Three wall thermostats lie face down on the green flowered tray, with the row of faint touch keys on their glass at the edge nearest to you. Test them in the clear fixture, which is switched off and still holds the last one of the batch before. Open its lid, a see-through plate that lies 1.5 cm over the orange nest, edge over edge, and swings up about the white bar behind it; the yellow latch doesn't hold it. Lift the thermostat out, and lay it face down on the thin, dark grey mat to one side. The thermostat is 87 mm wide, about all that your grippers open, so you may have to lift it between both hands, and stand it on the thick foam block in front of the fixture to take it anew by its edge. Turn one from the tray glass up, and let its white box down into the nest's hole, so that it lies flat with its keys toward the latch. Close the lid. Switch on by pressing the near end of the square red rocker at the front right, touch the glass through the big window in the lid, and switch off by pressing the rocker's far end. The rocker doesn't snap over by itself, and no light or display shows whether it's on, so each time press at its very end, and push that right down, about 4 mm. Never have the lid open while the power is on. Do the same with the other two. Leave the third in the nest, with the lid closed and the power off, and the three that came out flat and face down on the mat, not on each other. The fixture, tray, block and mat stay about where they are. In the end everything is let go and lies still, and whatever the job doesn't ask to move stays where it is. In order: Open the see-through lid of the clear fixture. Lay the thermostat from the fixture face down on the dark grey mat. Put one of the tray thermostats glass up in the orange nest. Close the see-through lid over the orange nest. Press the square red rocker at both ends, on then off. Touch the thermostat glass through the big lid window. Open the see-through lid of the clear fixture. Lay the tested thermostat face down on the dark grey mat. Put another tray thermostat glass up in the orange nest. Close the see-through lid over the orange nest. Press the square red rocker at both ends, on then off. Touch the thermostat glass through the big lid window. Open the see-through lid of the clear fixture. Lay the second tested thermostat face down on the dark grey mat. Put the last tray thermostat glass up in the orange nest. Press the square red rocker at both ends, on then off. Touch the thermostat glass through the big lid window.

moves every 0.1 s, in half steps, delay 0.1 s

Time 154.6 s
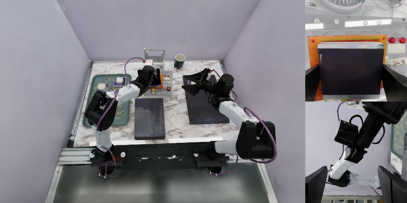C561 R539641365416500554499600498076 L498676399528544585594471484087

L490474492497524446490
L489474494499524445490
L489462494497520449490
L488452492498518453490
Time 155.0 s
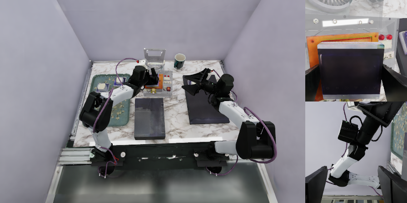C561 R539641365416500554499600498076 L497674398546538581584453474087

L486440491497516457490
L483428491499514460490
L484410474501516456490
L485392457503516452490
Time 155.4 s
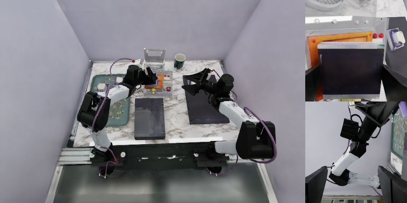C561 R539641365416500554499600498076 L495673396556536575576441472087

R481500503 L492368446502514442490
R463500504 L498336453506508432490
R445500504 L512322451501504421490
R435498505 L526320445495502413490
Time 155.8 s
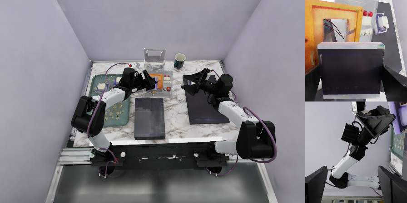C561 R536642364415501553499600497076 L495671384566537565562424480087

R436496509 L533320444489498407490
R438492515504506499500 L536316444487496404490
R440488519504508499500 L540310440485496403490
R440482519507508499500 L537306440485496400490
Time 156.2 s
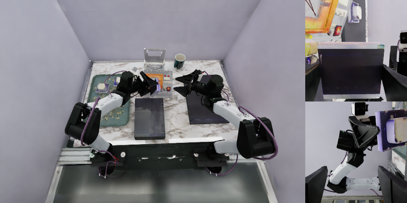C561 R526644364414503551500600495076 L501664372574531560536407503087

R458476519508508500500 L520322466500494419490
R478476517508508500500 L503340489513494437490
R493478517508506500500 L489354512526492455490
R498476515508506500500 L484366515532492463490
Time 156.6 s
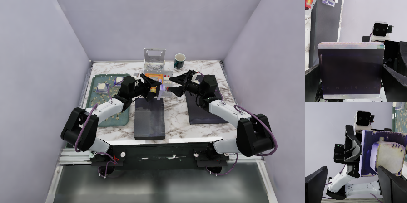C561 R520644364415503552500600495076 L506657366578524557515403519087

R497476511508504500500 L484372515536492468490
R497476511508502500500 L482374513537492469490
R497478508508502500500 L487380512540494472490
R498488504 L488398511535496476490
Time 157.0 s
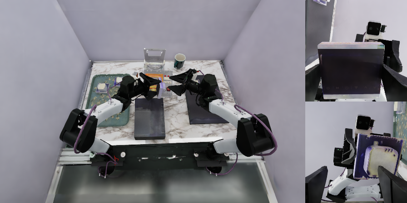C561 R520641366416501554500600498076 L506651366579517559509402517087

L494426511531496483490
L498450510523498490490
L503462506519500491490
L503470506516500494490
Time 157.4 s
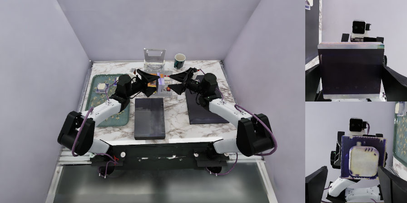C561 R520641366416501554500600499076 L504644367579508561503400509087

L501476504513500496490
L503486503509500498490
L503494503
L501498504
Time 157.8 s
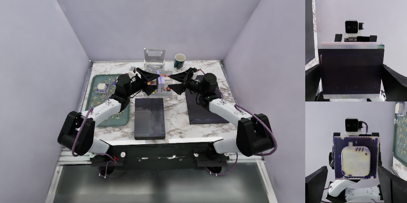C561 R520641366416501554500600499076 L505641367579503561500400504087

L501502504
L501504504
L501506504
R487502498499496501500 L501506504
R473502497 L501506504
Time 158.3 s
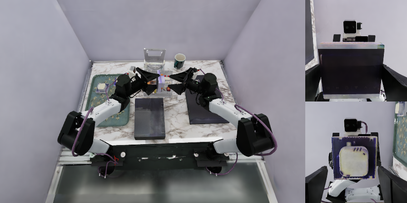C561 R520641366416501554500600499076 L505641367579502561500400503087

R475502499 L501506501
R472498499499494501500
R477490502
R477486504503496503500
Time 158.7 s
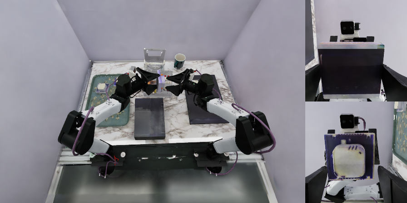C561 R516643365414502552501600497076 L505641368579503561500400504087

R481486503
R483486502
R483486502
R480484502501498504500
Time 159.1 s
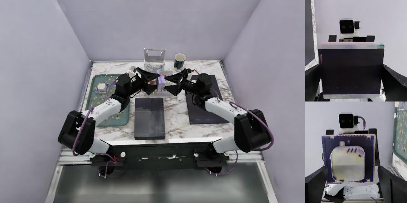C561 R514643365414502550501600497076 L505641368579503561501400503087

R479486503
R484486506
R490486507
R494484505
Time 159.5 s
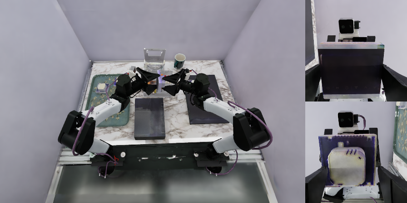C561 R511644365413502549501600498076 L505641368579503561501400503087

R497484506
R497486503
R497486503
R497488503
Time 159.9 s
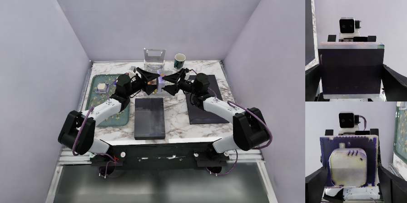C561 R511643365413501550500600498076 L505641368579503561501400504087

R499492501
hold
hold
hold
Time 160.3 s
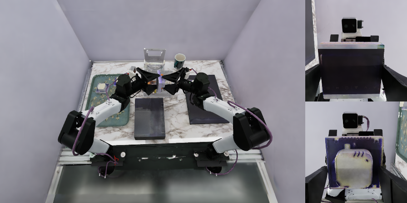C561 R511642366413500550499600498076 L505641368579503561501400504087

hold
R500502500500498500460
R500502500500498500460
R500502500501498499467
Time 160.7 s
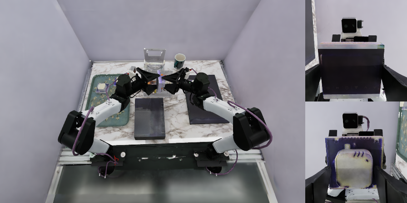C561 R511642366413500550499600498051 L505641368579503562501400504087

R501498499501498499482
R500498497501498499482
R500498497501498499482
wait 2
L500500500500500500514
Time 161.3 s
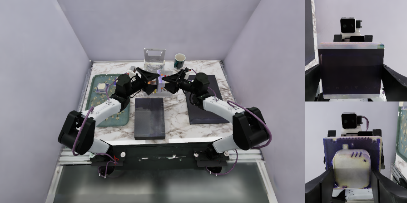C561 R511642366413500550499600497051 L505641368579503562501400504087

hold
hold
hold
hold
